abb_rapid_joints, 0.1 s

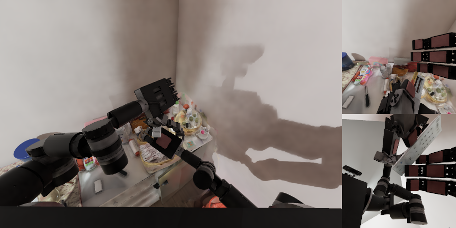R joints 122 -98 -136 -70 -117 -11 -70, 509 61 374, 76 13 64, -19 98 3, 14, tips -23 91 164, -23 132 160, -38 118 105, -36 140 83. L joints 27 97 -14 -104 2 73 -11, 559 76 419, 14 -34 -93, -99 -5 -13, 38, tips -23 -98 158, -20 -148 162, -39 -156 128, -37 -174 102. Torso joints 26. Base. Camera 111 -2 862, 68 -1 -73, 0 -100 1
T_ROB_R: MoveAbsJ [121.8,-98.4,-136.1,-70.0,-117.5,-10.7,-69.6], vmax, fine, tool0;
T_ROB_R: g_MoveTo 14.0;
T_ROB_R: Set_thumb [-23.4,90.7,163.6];
T_ROB_R: Set_index [-23.2,132.3,160.0];
T_ROB_R: Set_middle [-37.6,117.5,105.3];
T_ROB_R: Set_ring [-35.9,139.5,83.5];
T_ROB_L: MoveAbsJ [26.6,96.5,-13.9,-104.0,2.3,73.5,-11.1], vmax, fine, tool0;
T_ROB_L: g_MoveTo 38.4;
T_ROB_L: Set_thumb [-23.2,-98.2,157.6];
T_ROB_L: Set_index [-20.1,-147.9,161.6];
T_ROB_L: Set_middle [-39.0,-155.5,128.4];
T_ROB_L: Set_ring [-36.8,-174.1,101.7];
Set_torso [26.2];
Set_base [0.0,0.0,0.0];

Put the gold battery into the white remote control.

T_ROB_R: g_MoveTo 12.2;
T_ROB_R: Set_thumb [-23.2,90.8,163.4];
T_ROB_R: Set_index [-24.0,133.0,160.6];
T_ROB_R: Set_middle [-37.9,117.3,105.1];
T_ROB_R: Set_ring [-35.9,138.8,82.9];
T_ROB_L: MoveAbsJ [26.9,96.8,-13.4,-103.4,3.4,73.3,-11.5], vmax, fine, tool0;
T_ROB_L: g_MoveTo 37.3;
T_ROB_L: Set_thumb [-23.3,-98.0,158.0];
T_ROB_L: Set_index [-19.7,-148.4,161.9];
T_ROB_L: Set_middle [-38.7,-156.1,128.7];
T_ROB_L: Set_ring [-36.7,-174.2,101.8];
